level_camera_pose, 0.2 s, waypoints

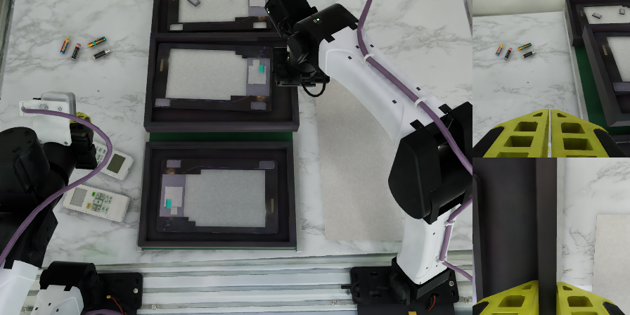R 98 751 406, -3 97 25, 100 3 0, 11. L -287 652 280, 6 48 88, 100 1 -8, 0. Camera 856, -2 95 30, 100 3 0
R524688351497597525600503500011 L428663320506548588600501492000

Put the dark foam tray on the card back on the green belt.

R524693352499597525600501500000
